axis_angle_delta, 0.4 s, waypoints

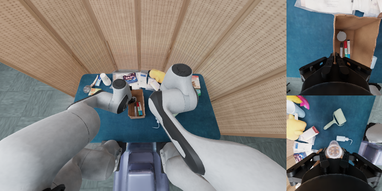R 360 -125 286, 0 2 -100, -98 -18 -1, 53. L 364 121 145, -1 0 -100, 13 -99 0, 4. Camera 154 -3 865, 37 1 -93, 4 -100 1

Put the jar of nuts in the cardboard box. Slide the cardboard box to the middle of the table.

right position: -1.4 0.0 0.8; rotation: -0.58 0.08 -0.81 1.8; gripper: 1.3
left position: -0.3 -0.2 -0.6; rotation: 0.21 -0.35 0.91 1.2; gripper: 0.0
